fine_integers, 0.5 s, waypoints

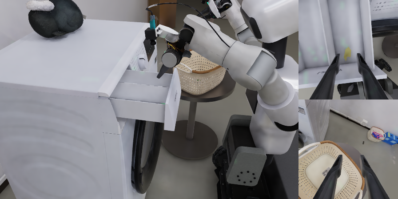R 212 -469 847, 82 -19 -55, 4 -92 38, 27. L 354 113 852, 46 -10 -88, -21 -98 1, 27. Camera 324 762 1190, 8 -83 -56, -100 -10 0
21249,-46909,84681,24898,3063,12773,2744,35399,11254,85230,29775,-3142,7382,2740

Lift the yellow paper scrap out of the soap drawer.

21257,-46903,84697,24893,3058,12774,2798,34837,11515,77849,31050,-2886,2560,2694
